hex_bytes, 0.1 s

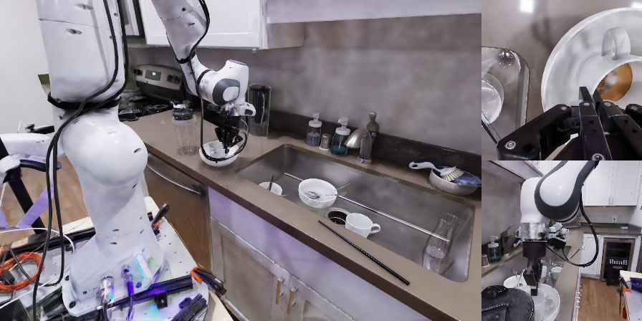R -65 411 870, -16 98 10, -80 -19 57, 4. Camera 480, -1 47 88, 100 1 0

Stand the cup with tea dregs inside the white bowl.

800800800800800800FFF
